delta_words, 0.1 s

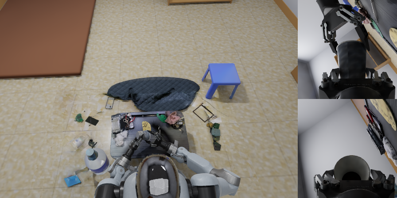R -33 1270 516, -88 -17 45, -36 85 -38, 85. L -68 1250 507, 52 -11 85, -45 81 38, 61. Camera 1667, -1 84 55, 100 1 0

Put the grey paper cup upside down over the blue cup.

R right 0 tipaway 0 open 5 L left 2 away 1 tipaway 0 close 14
